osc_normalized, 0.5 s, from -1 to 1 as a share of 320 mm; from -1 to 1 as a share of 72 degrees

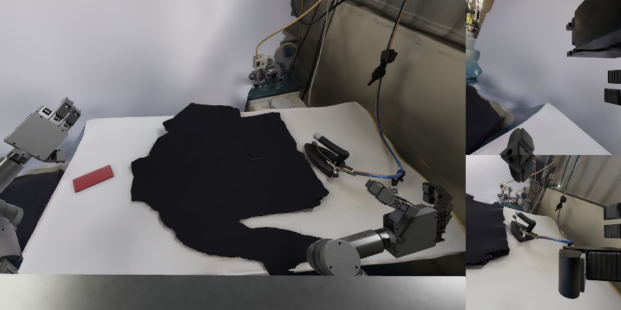R 361 -429 257, 94 -1 -34, 12 94 31, 124, tips -60 -28 152, -103 -170 146, -79 -190 142, -6 -90 64. L 582 589 268, 48 60 -64, 84 -10 53, 128, tips -62 47 147, -94 190 127, -72 217 120, -11 105 32. Base. Camera 58 -1 775, 64 0 -76, 0 -100 0

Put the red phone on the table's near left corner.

[0.000, 0.000, 0.000, 0.000, 0.000, 0.000, -1.00, 0.000, 0.000, 0.000, 0.000, 0.000, 0.000, 0.000, 0.000, 0.000, 0.000, 0.000, 0.000, 0.013, 0.113, -0.329, -0.342, 0.135, 0.342, -0.99, 0.000, 0.000, 0.000, 0.000, 0.000, 0.000, 0.000, 0.000, 0.000, 0.000, 0.000, 0.000, 0.000, 0.000, 0.000]
